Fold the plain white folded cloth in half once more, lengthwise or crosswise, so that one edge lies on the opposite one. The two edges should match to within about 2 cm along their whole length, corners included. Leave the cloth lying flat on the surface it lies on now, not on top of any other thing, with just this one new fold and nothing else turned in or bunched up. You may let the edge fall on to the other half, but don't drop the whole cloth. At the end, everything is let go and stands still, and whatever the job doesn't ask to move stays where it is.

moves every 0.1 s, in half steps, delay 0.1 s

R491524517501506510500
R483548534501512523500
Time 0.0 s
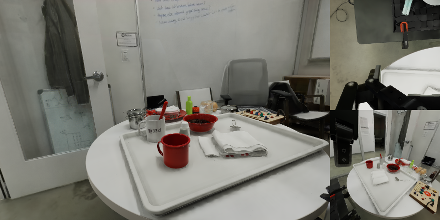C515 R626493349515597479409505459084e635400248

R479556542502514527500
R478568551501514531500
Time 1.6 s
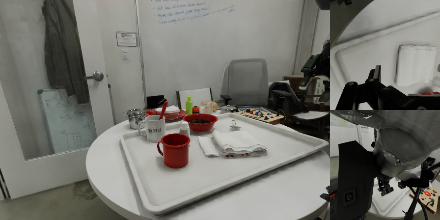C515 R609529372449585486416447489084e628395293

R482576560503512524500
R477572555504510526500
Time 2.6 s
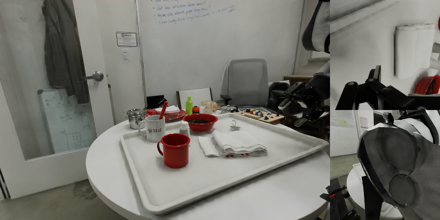C515 R601548381429570495430429498084e616406322

R488514522503504511500
R488514522503504511500
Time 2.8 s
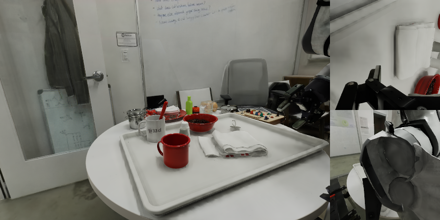C515 R601550382427568496432427499084e615407324

R488514522505502511500
R493510519505502509500
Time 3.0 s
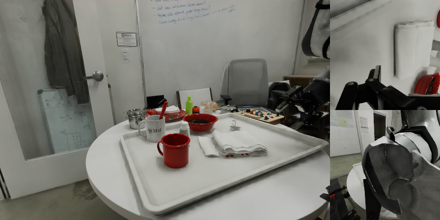C515 R600551382426567497433426500084e615408326

R497504518504500507500
R499500517504500505500
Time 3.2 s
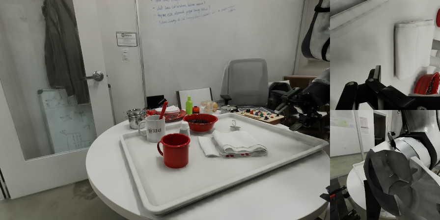C515 R599552382425566497434425500084e615409327

R499496517506500505500
R498496515506500505500
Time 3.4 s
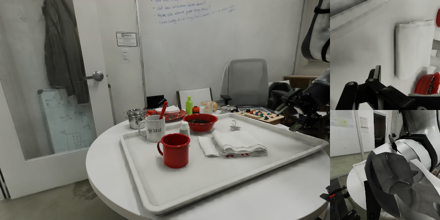C515 R599552383425566497434425500084e615410327

R498496515506500505500
R499498511
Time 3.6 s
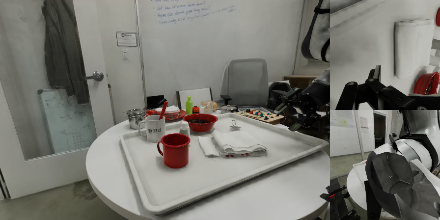C515 R599552383424565497435424500084e615410327

R500500508
hold
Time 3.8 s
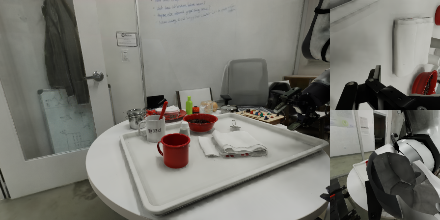C515 R599552384423564498436423499084e615410328

hold
hold
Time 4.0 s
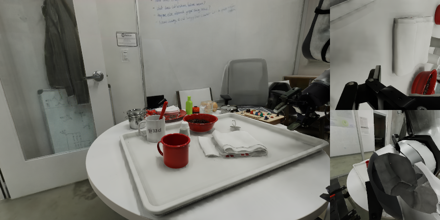C515 R599552385423564499436423499084e616410328

hold
hold
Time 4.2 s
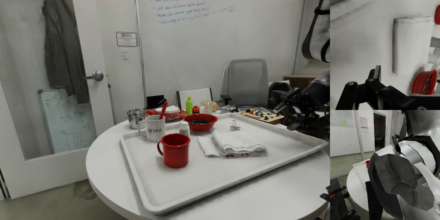C515 R599552385423564499436423499084e616410328

hold
R479518498499502498460
R455538497499502498460
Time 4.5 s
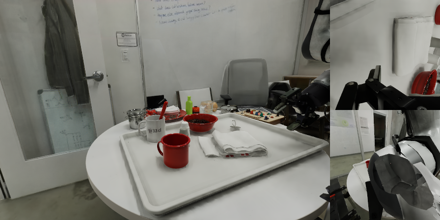C515 R599552385423564499436423499083e615411329

R451544496499502498460
R445560491499500496460
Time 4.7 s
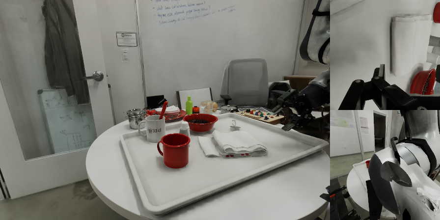C515 R595553385422562500438422499068e615411329

R448562493498500494460
R453560497500500492468
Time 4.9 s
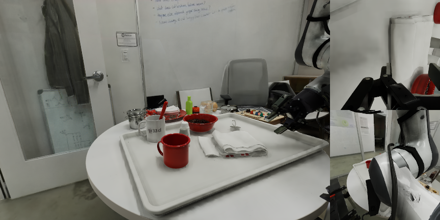C515 R590556384421562500438421500051e613413331

R468546499500500492477
R475538501500500492486
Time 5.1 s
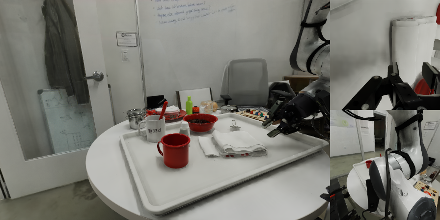C515 R586560384421561500439421500033e611415333

R480532504500500492495
R482530503502500491500
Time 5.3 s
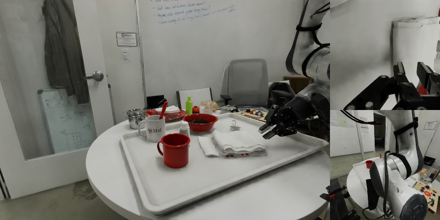C515 R584562384421562499438421501023e610417335

R482528503502500491500
R485526500502500491500
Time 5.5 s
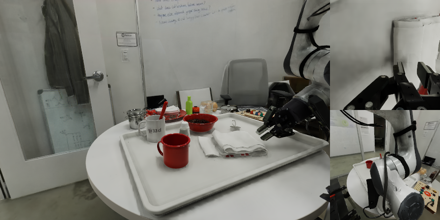C515 R582564384421562500438421501024e609418335

R487524500500500492500
R489524499500500492500
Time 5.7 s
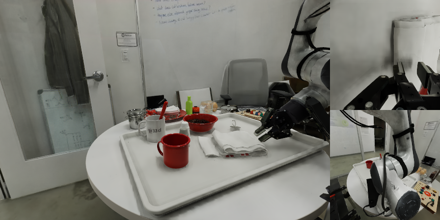C515 R581565384421562500438421501024e608418336

R489524499500500492500
R489524499502500491500
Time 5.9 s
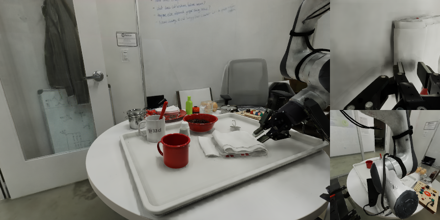C515 R579566384421562500438421501024e608419336

R496520499502500491500
R500516500502498491500
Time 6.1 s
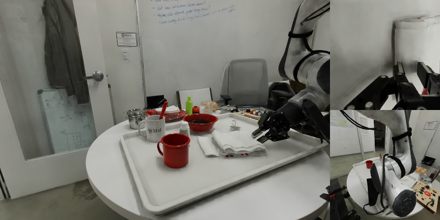C515 R578567384421562500438421501024e607420337

R504512499500498494500
R504510501500500494500
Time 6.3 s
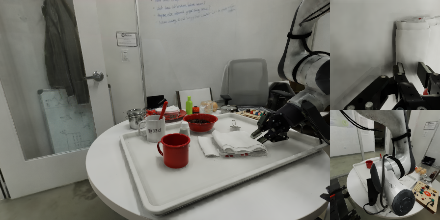C515 R578567384421562500438421501024e607420337

R504508499500500494500
R504508499500500494500
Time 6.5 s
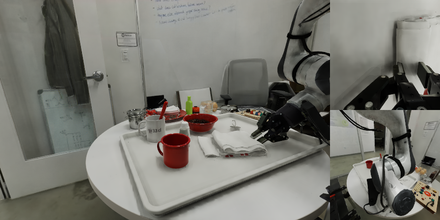C515 R578568384421562500438421501024e607420337

R504506499500500494500
R501504498
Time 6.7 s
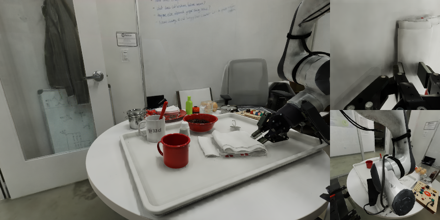C515 R578568384422563500437422501024e606420337

hold
hold
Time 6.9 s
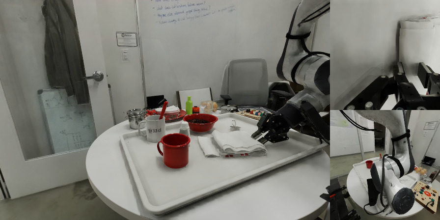C515 R578569384423564500436423500024e606420337

hold
R504498499
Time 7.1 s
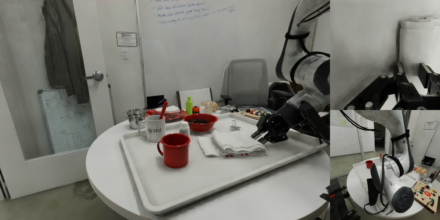C515 R578569384423564500436423500024e606420337

R504498499
R504498499
R501498498
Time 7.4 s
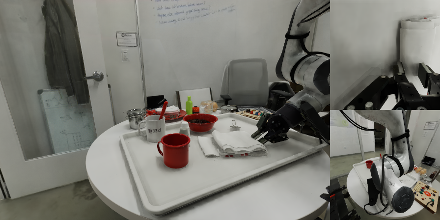C515 R578569384423564500436423500024e606420337

hold
R499498496
